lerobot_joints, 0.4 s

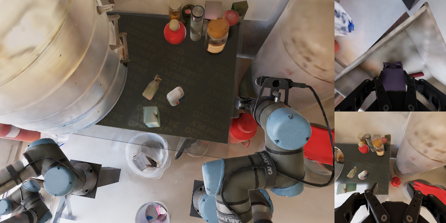R joints -73 -55 -112 -78 82 14, 377 -376 930, 47 -2 -88, 0 -100 3, 88. L joints -310 -149 -138 24 89 -179, -195 654 276, -5 6 -100, -66 -75 -1, 60. Camera 139 -179 1681, 21 11 -97, 15 -99 -8
{"right_j1.pos": -73.2, "right_j2.pos": -54.6, "right_j3.pos": -112.2, "right_j4.pos": -77.5, "right_j5.pos": 82.1, "right_j6.pos": 14.1, "right_grip.pos": 100, "left_j1.pos": -309.8, "left_j2.pos": -149.3, "left_j3.pos": -138.4, "left_j4.pos": 23.9, "left_j5.pos": 88.5, "left_j6.pos": -178.8, "left_grip.pos": 68}

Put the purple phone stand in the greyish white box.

{"right_j1.pos": -73.2, "right_j2.pos": -54.6, "right_j3.pos": -112.2, "right_j4.pos": -77.5, "right_j5.pos": 82.1, "right_j6.pos": 14.1, "right_grip.pos": 100, "left_j1.pos": -310.5, "left_j2.pos": -150.0, "left_j3.pos": -138.0, "left_j4.pos": 24.5, "left_j5.pos": 89.1, "left_j6.pos": -179.2, "left_grip.pos": 23}
